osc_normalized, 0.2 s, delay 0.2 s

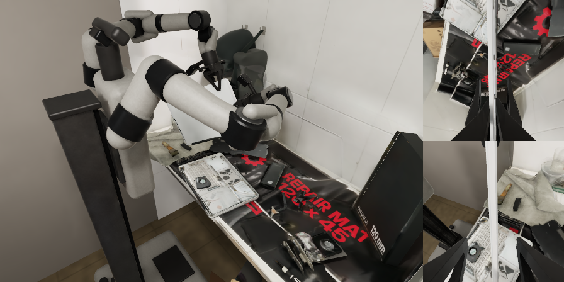R 377 -70 344, -42 76 -50, 89 44 -9, 49. L 354 -10 416, 9 -38 -92, 89 44 -10, 4. Camera -199 -740 802, 48 67 -56, 81 -58 0

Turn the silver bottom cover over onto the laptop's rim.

[0.000, 0.005, 0.012, 0.010, -0.018, -0.003, -0.12, 0.001, -0.002, 0.003, 0.000, 0.000, 0.000, 1.00]
